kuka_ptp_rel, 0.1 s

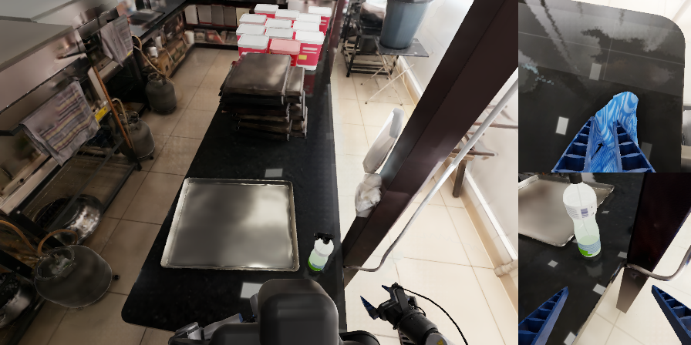R joints 34 -27 -54 -123 84 -72 38, 244 -416 204, 76 31 -57, 37 -93 -1, 101. L joints -23 15 -61 -112 -150 -67 -74, 178 -146 28, 4 -62 -79, -100 -5 0, 21. Camera -61 57 1240, 67 -3 -74, -3 -100 2

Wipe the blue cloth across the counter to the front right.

L: PTP_REL {A1 -0.59, A2 -3.54, A3 -0.75, A4 3.26, A5 -1.60, A6 0.38, A7 -0.85}
L: GRIP(0.0)
